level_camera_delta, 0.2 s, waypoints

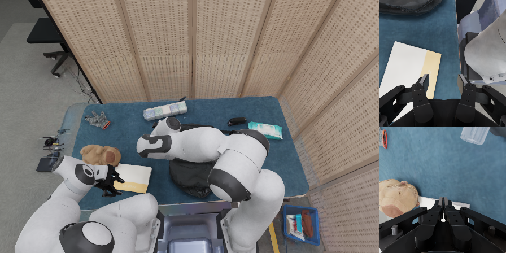R -229 1007 456, -48 87 4, 86 48 -19, 1. L -354 1023 249, 50 87 -7, 4 -10 -99, 49. Camera 1160, 0 86 51, 100 0 0

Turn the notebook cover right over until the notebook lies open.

R482507504502494502499 L494508495500500499501
